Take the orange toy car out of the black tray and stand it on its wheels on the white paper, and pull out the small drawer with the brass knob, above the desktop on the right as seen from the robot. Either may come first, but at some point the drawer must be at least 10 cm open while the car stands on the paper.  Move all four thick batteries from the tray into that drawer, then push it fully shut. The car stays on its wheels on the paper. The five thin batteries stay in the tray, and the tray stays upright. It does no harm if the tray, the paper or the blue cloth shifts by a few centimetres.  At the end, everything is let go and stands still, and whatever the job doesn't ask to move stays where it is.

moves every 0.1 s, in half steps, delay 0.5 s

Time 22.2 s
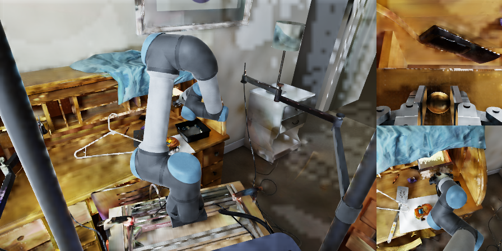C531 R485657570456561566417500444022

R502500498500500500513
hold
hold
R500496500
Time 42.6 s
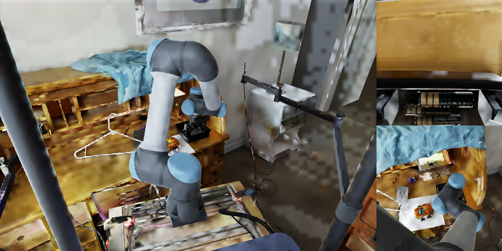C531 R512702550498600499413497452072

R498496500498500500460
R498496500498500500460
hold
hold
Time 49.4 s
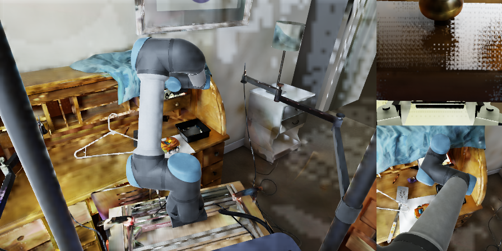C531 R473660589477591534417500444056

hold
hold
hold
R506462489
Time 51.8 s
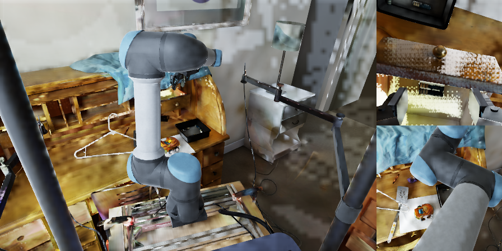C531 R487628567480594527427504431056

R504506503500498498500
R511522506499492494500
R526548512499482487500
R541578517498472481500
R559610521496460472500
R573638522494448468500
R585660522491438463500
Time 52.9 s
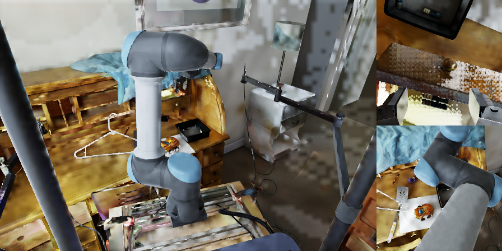C531 R491635568484595525435509424056

R590682488479426465500
R583668483478430469500
R572648480479438475500
R559622480482448480500
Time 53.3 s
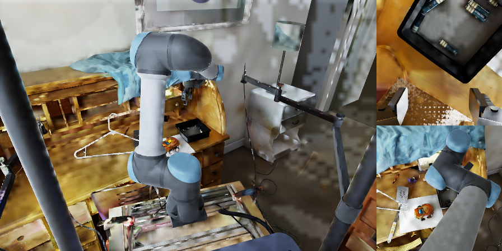C531 R503657571495598517464514408056

R543592482485462485500
R527562487489476492500
R516538491493486494500
R509524494496492497500
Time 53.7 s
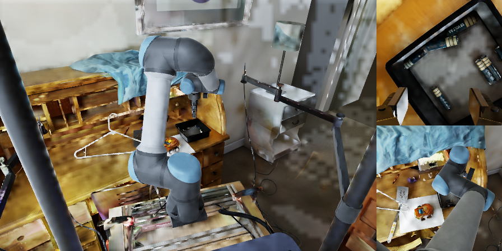C531 R514677570505599509495509401056

R505514495
R503510496
R503508496
R502508498
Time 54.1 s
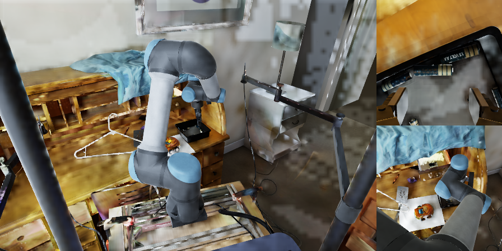C531 R518687568510599505511504401056

R502506498
hold
hold
hold
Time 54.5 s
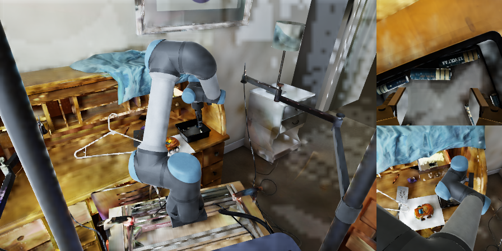C531 R519688568511599505512503401056

hold
hold
R500506502500502500463
R502514502500502500463
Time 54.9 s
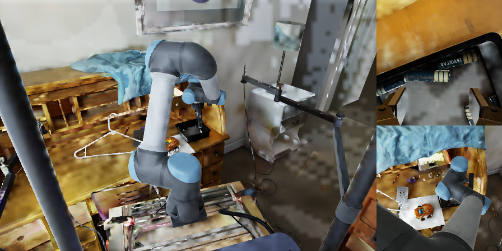C531 R519689568511599504513503401056

R504526503500502500460
R505536503500502500460
R507542504500504500463
R508546502500504500476
R508542502500502500487
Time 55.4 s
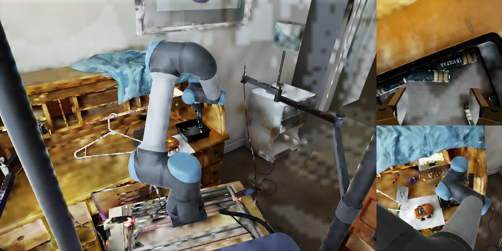C531 R519689568511599504512503401055

R506536501500502500489
R504528501
R504520501
R502512500
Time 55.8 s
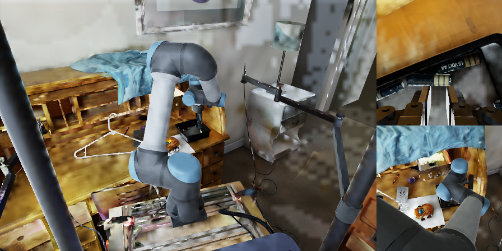C531 R520694568511599504511503401014

R502508500
R500506500
R500504500
R501504494
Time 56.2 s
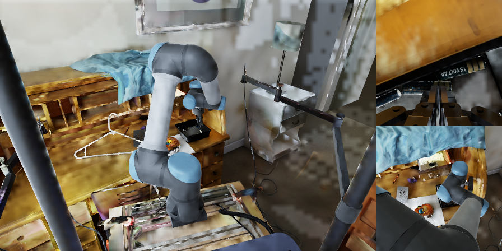C531 R521698568511599504511503401003

R501504488
R502502482
R501502476
R502500472
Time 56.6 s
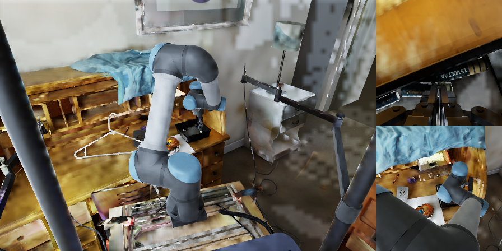C531 R521698568511599504511503401003

R502500470
R500500469
R500498469
R499498475
R500498482
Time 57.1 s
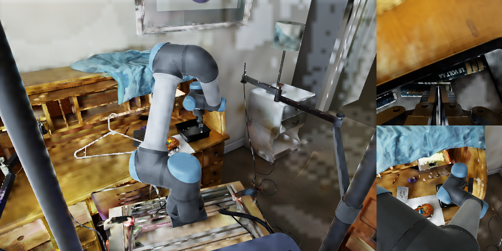C531 R521698567511599505510504401003

R499484487
R496470491
R490456510498500500540
R484448529500500500540
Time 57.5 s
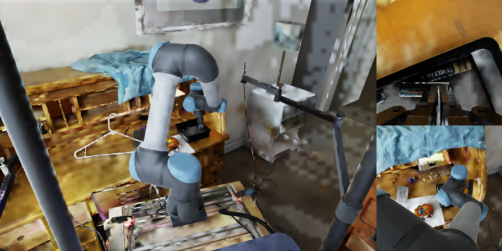C531 R521698564511599504510503401003

R485454532500500498540
R488464528500500498540
R492474521502500498540
R495482513502500500532
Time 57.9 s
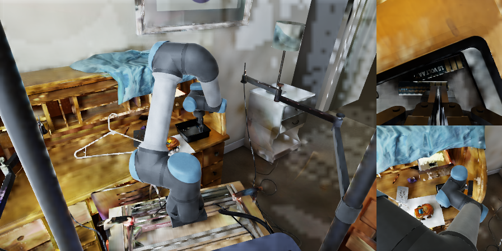C531 R521697562511599504510503401003

R500500500500500500521
R500500500500500500519
R500500500500500500506
hold
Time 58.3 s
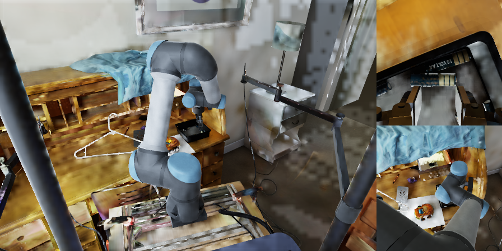C531 R520693565511599503510502401043

hold
hold
hold
hold
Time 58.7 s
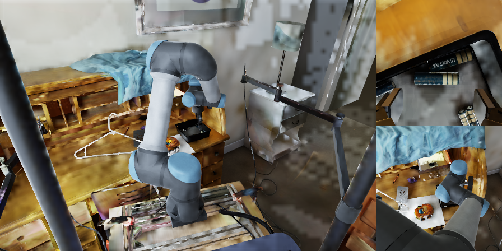C531 R520693566511599503510502401064

R502512500
R504524503
R505536505502498500500
R505534503
R505538503
R506542501
R504538499
R502532498
R502526498
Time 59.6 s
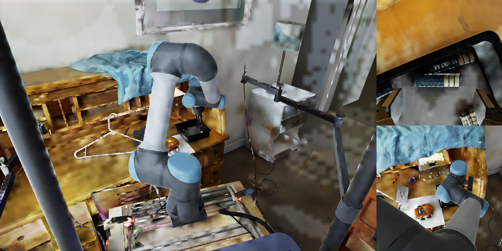C531 R520695566511599504510502401064

R500518498
R500512498
R500508498498500500460
R501506496498500500460
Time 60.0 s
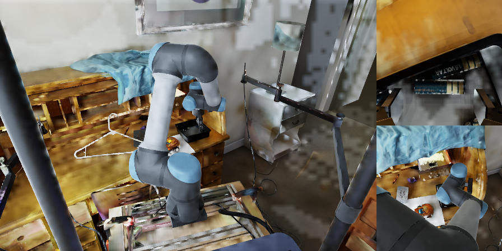C531 R521699567511599504511503401064

R500506498500500500460
R500504498500500500460
R500502498500500500460
R498496498500500500460
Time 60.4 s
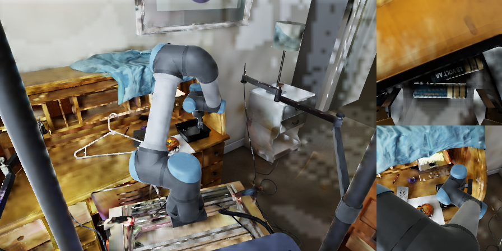C531 R521701567511599504511503401064

R498496498500500500460
R498496498500500500460
R498496498
R498496498
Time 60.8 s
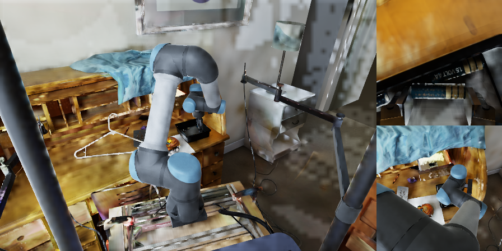C531 R521701567511599504511503401046

R498496498
R498496498
R495458497
R491418496
R476386497501514504490
R463362502504526509490
R450356506507538514490
R441356510508548518490
R436358511510552520490
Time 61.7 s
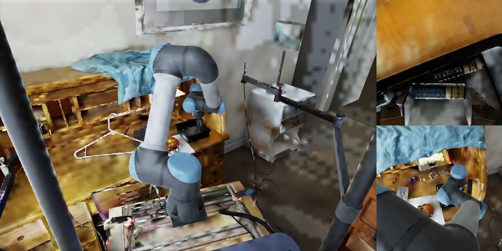C531 R521700566511599504511502401046

R434360511510556520490
R432362510510556522490
R432362510512556523490
R432362512512556523490
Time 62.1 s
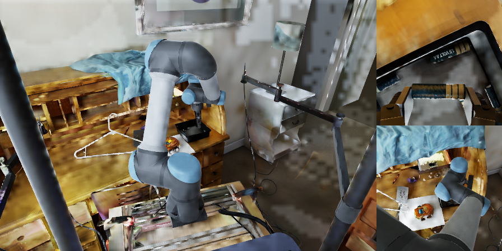C531 R516685566507600504500504400046

R432362512512556523490
R432362512510556520490
R430362512510556520490
R427364515510556520490
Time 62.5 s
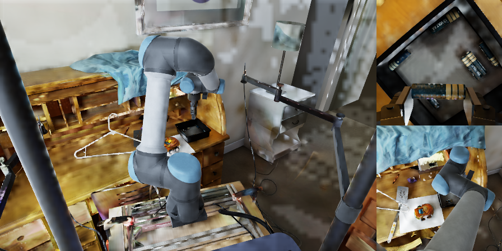C531 R509670567500600506476506403046

R425366519510558522490
R418372530512558523490
R412376539512558523490
R406378550512556523490
